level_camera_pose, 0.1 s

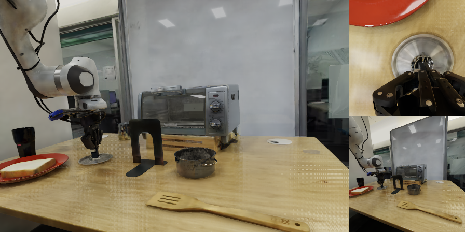R -312 222 748, 0 100 0, 7 0 100, 3. Camera 245, -1 13 99, 100 7 0
R422556437500600500507500600003

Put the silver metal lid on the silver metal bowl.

R422555437500600500507500600000
